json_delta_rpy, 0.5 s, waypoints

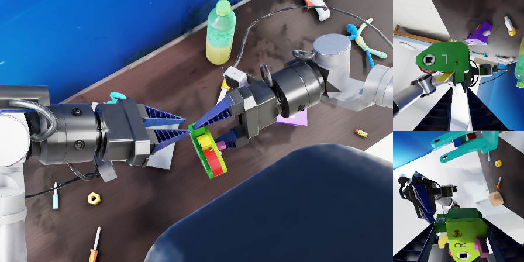R 295 -101 209, 14 99 -4, -33 1 -94, 76. L 315 -75 259, -30 -81 -50, 93 -15 -32, 25. Camera 136 6 878, 25 -15 -96, -52 -85 0

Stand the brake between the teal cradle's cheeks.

{"right": {"position": {"x": 0.0, "y": 0.0, "z": -0.1}, "rotation": {"roll": -0.1, "pitch": 0.0, "yaw": 0.0}, "grip": 0.34}, "left": {"position": {"x": -8.5, "y": -18.5, "z": -15.4}, "rotation": {"roll": 0.1, "pitch": 0.2, "yaw": 0.1}}}
